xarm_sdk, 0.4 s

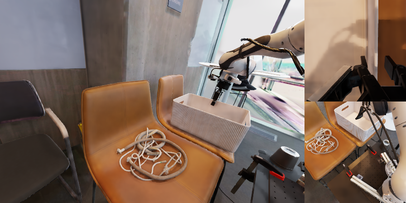R 657 -387 91, 10 20 -98, 12 -98 -18, 35. Camera 426 483 407, 62 -67 -41, -69 -71 12
arm.set_servo_cartesian([657.0, -387.5, 91.1, -169.4, -7.1, 5.9])
arm.set_gripper_position(349)

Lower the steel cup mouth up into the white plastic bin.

arm.set_servo_cartesian([628.3, -397.8, 176.8, -166.7, -9.7, 13.8])
arm.set_gripper_position(850)
